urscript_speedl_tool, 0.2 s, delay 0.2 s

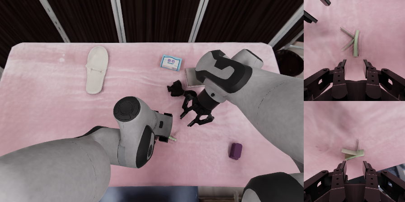R 150 741 223, -48 80 -36, 68 8 -73, 33. L 26 761 177, 25 97 5, -21 10 -97, 33. Camera 849, 1 93 38, 100 -1 0

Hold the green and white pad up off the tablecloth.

speedl(in_tool([0.000, 0.001, 0.001, -0.01, -0.02, -0.02]), a=5) # right
rq_move(156) # right
speedl(in_tool([0.000, 0.000, 0.000, 0.00, 0.00, 0.00]), a=5) # left
rq_move(155) # left
